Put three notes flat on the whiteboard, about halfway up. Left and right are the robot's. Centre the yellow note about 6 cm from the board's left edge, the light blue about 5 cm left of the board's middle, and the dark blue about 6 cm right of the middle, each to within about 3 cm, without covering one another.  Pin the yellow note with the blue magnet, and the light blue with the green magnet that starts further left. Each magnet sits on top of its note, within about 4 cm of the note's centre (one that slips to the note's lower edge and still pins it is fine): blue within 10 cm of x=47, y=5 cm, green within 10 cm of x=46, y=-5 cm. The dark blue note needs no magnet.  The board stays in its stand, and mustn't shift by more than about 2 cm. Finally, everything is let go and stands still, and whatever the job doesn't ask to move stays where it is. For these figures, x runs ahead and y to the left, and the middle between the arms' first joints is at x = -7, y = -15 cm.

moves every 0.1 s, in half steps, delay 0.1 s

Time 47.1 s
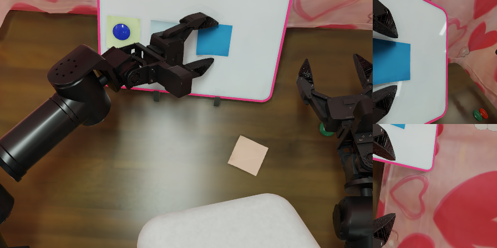C580 R577727327492530595600498509093e579714180 L524750341578549538491570429083e417697252

L494460458
L489448447
L495464464
L497488488e495504486
L496502500e501508492
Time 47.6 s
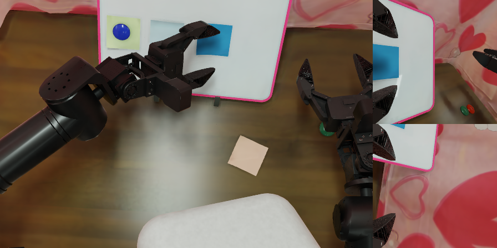C580 R577727327492530595600498509093e579714180 L523741332579549538491570429083e411695248

hold
hold
hold
hold
L493494470492498503485
L489484443484496505485
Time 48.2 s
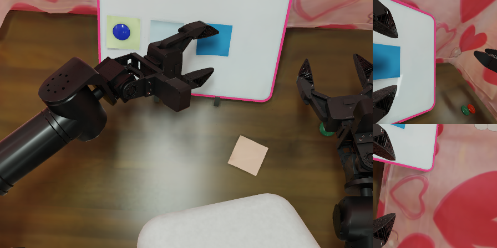C580 R577727327492530595600498509093e579714180 L522741332578550538491569428082e411696247

L492484451488498503488
L490494451490500503495
L483506439487498507500
L484506427487498507500
L492502451492498503500
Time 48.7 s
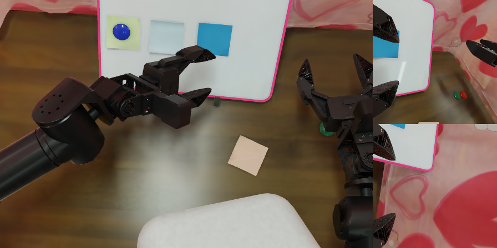C580 R577727327492530595600498509093e579714180 L519740317575558533490559420068e405694242

L490508451490498503500
L483512441486498505500
L484514427486498505500
L488510453492498503500e490502473
L490512451490500503500e492504473
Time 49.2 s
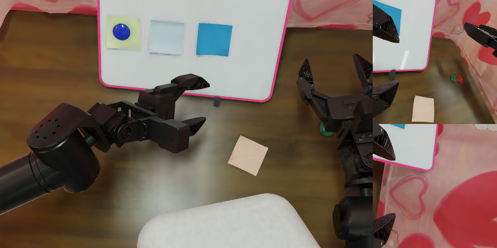C580 R577727327492530595600498509093e579714180 L516742303572563529490550414068e400692236

L487518443486498505500
L486520429486498505500
L490514451490498503500
L490516451490498503500
L487522441488498505500
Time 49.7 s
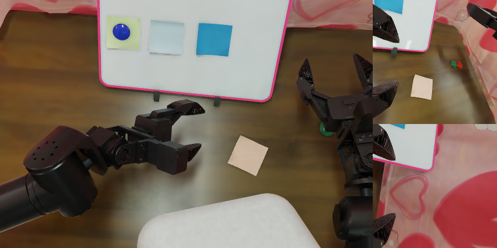C580 R577727327492530595600498509093e579714180 L513746289569568523490541409068e398692230

L486526429485498507500
L492518451490500505500
L494518452490500503500
L489526443488498505500
L488530429486498505500
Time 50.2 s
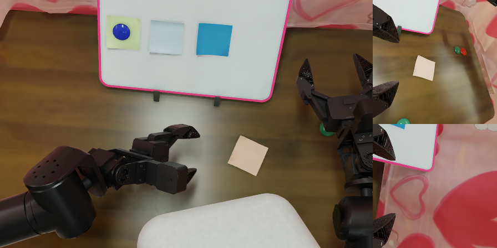C580 R577727327492530595600498509093e579714180 L511751276566573517490531406068e396691226

L492520451490498503500
L492524453488498505500e500506476
L491530445486498505500
L498532430484498503500
L498522454490498503500
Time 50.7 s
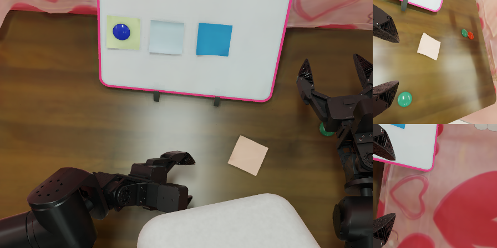C580 R577727327492530595600498509093e579714180 L508759260562578510491519402068e396692220

L500526454490498503500
L499534448488498505500
L503540438486498505500
L502528458490498503500
L505528469490498503500
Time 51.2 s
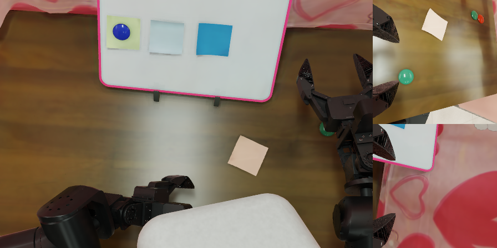C580 R577727327492530595600498509093e579714180 L508767248559581503492510401068e397694216

L508532479492498503500
L512530481492500503500
L509524485
L509518489496498500500
L507514491
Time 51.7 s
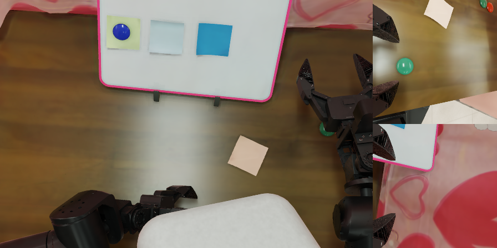C580 R577727327492530595600498509093e579714180 L510773244558582499493504400068e400698215

L505512492496500502500
L503510492
L506508495
L504510496498498500500
L504510496
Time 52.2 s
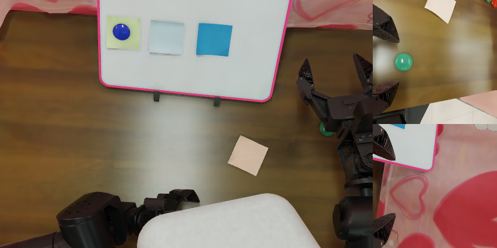C580 R577727327492530595600498509093e579714180 L511776242557582498494502400068e402700215

L502506496
hold
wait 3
L512518501498502502500
L524534502
L522526502
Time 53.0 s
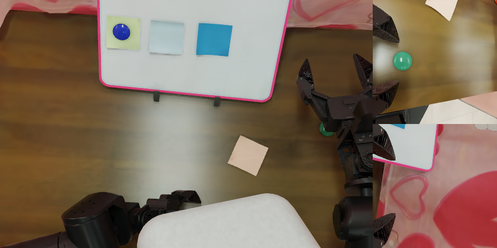C580 R577727327492530595600498509093e579714180 L513779241556583497494500400068e404701215

L512516499
L506506501
L502502502
L502500504500500500484
L502500504500500500484
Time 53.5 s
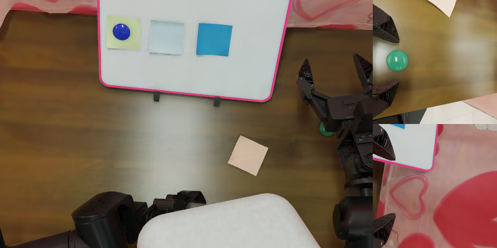C580 R577727327492530595600498509093e579714180 L515782241556583496493500400067e407703215

L500498502500500500473
L500498500500500500481
L498500498500500500480
L498502498498500502488
L494490499498500502492
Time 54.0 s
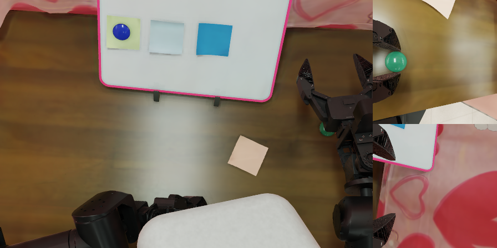C580 R577727327492530595600498509093e579714180 L516781242556583497493500400039e407703215

L492478499500500500492
L488448501502500498492
L482424504
L490446505
L501480506
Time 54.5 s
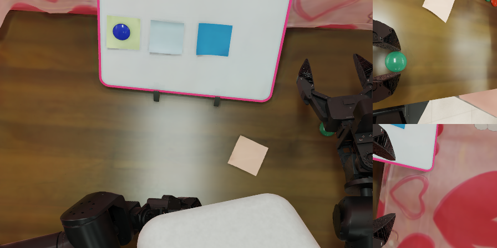C580 R577727327492530595600498509093e579714180 L512772241556583496494500400039e404701216

L500496502
L500496502
L500498502
L502496504
L502498502
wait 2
L495470514506492495490
L491440529513482493490
L481434554515476491490
L478438574515476489490
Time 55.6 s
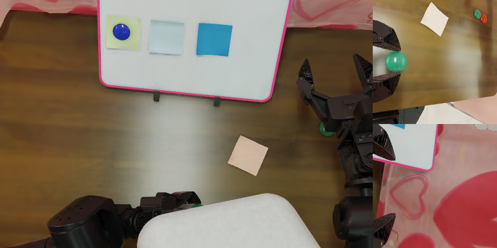C580 R577727327492530595600498509093e579714180 L511763246559580506502506400039e401698213

L475456583517478490490
L480466572515480491490
L480474564511482493490
L482474566511482493490
L484476568511482493490
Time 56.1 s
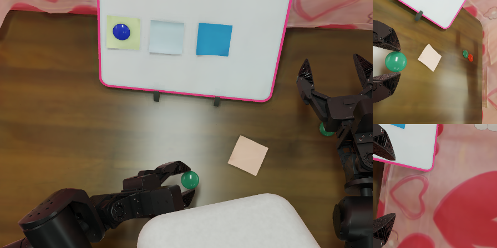C580 R577727327492530595600498509093e579714180 L506751266563572529523519404039e398695205

L484478568511482493490
L484480570511482493490e516512473
L484482570511482491490e520516474
L484484570511482491490
L482488572511480493490
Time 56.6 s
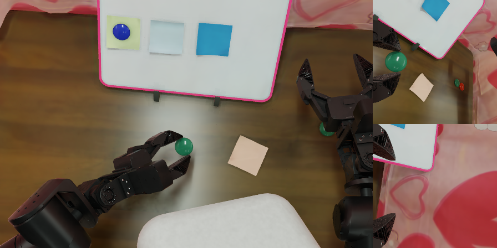C580 R577727327492530595600498509093e579714180 L503746284562563546538527412039e401697201

L484486572511480493490
L486486569511482491490
L486488571511482491490
L484492574511482493490
L486490573511482491490
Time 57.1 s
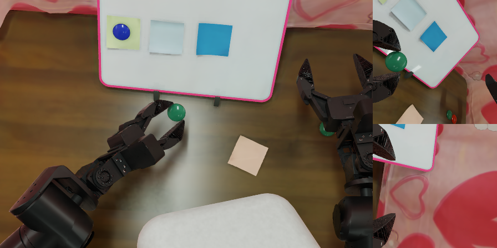C580 R577727327492530595600498509093e579714180 L499742302558553562554532422039e407702200

L486494573511482491490
L486498573511482493490
L486498573511482493490
L490502573511482491490e547530508
L490506573511482491490e551530510
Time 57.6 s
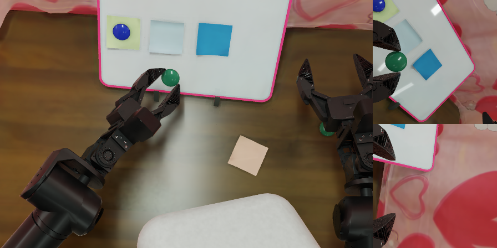C580 R577727327492530595600498509093e579714180 L497741319551543575567535434039e415708202

L490510571511482491490
L490514573513482493490
L492524571511482493490
L498522550507486493490
L501522538506490495490
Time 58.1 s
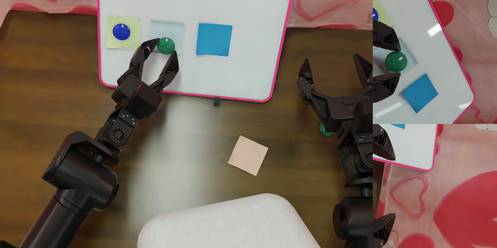C580 R577727327492530595600498509093e579714180 L494744337541530586578537450039e426714206

L503524536506492495490
L502524526502494498490
L503518516
L503506508500500498514
L502504504500500500511
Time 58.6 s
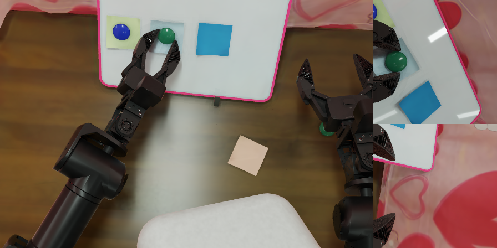C580 R577727327492530595600498509093e579714180 L494748344537527589582536455040e431716210

L502502500500500500508
hold
hold
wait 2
L499490488
L498478478
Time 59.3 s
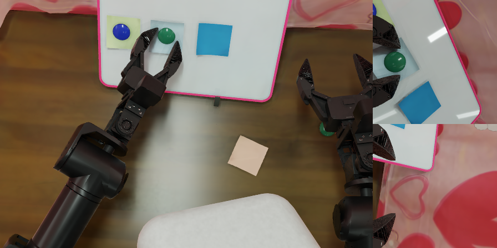C580 R577727327492530595600498509093e579714180 L494748343537527589582536455048e431716210

L495458462
L491446449
L495462466
L497488488
L494500501
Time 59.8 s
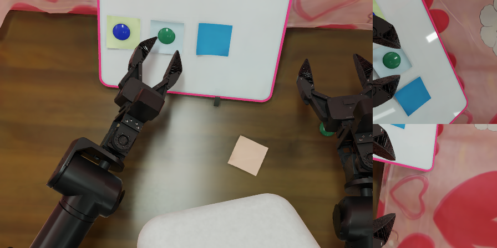C580 R577727327492530595600498509093e579714180 L494739335538526589582535455048e428714203

L496500500
L496500500
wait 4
L492494473498496498540
L483488443496490496540
L490492453498492496535
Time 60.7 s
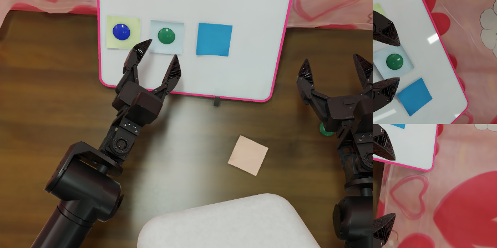C580 R577727327492530595600498509093e579714180 L492738332535527590583535457066e427714200

L490496453497492494517
L483498441495488494507
L490500453496492496500
L490500457496494496500
L486496453497492494500
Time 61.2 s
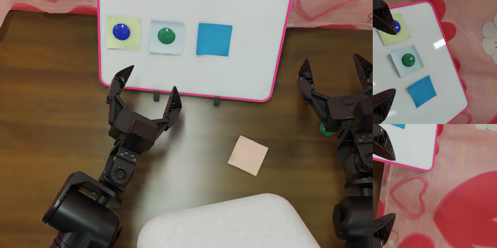C580 R577727327492530595600498509093e579714180 L488737318528529592588531463093e427709186

L488498453497492494500
L494500472498496496500
L494494480498496498500
L492490479498494498500
L496492478
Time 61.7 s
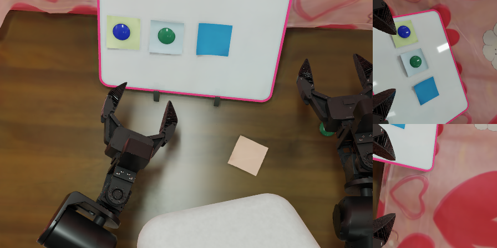C580 R577727327492530595600498509093e579714180 L486736311524529592590529467093e426706178

L498494482500496496500
L497494484
L499496486
L497496490498498498500
L497496490
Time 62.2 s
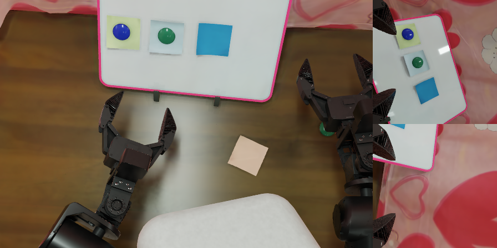C580 R577727327492530595600498509093e579714180 L485735307523530593591527469093e426703174

L497494490
L497496492500498498500
L500498496
Le492500505
Le493500507
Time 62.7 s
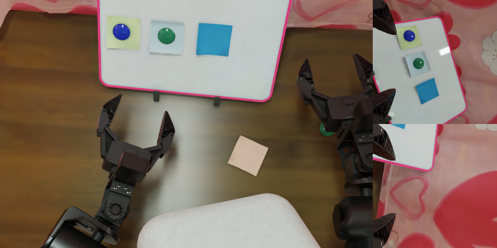C580 R577727327492530595600498509093e579714180 L484734305521530593592526470093e426702172

hold
hold
hold
hold
hold
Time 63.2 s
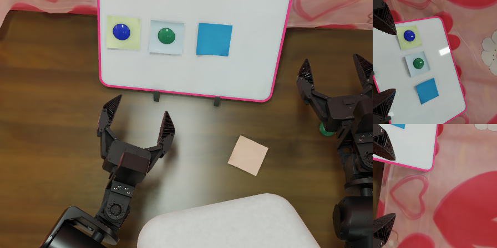C580 R577727327492530595600498509093e579714180 L484734305522530593592526470093e425702173

hold
hold
hold
hold
hold
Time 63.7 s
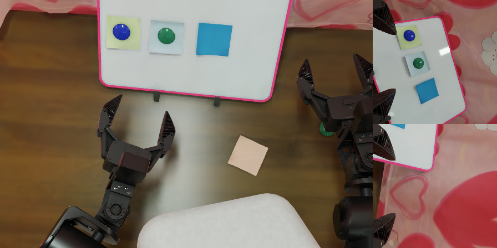C580 R577727327492530595600498509093e579714180 L484734305522530593592526470093e425702173

hold
hold
hold
hold
hold
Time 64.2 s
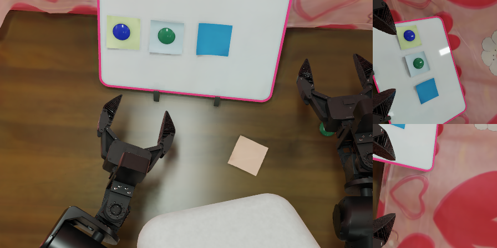C580 R577727327492530595600498509093e579714180 L484734305522530593592526470093e425702173

done
